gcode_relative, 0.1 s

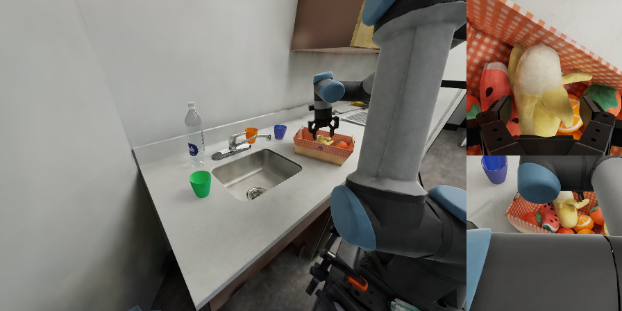R 449 -382 94, -18 -19 -97, -65 -71 26, 68. Camera 91 454 437, 70 -50 -51, -59 -81 0

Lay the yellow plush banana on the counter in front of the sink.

G91 G1 X-0.3 Y0.0 Z-0.6
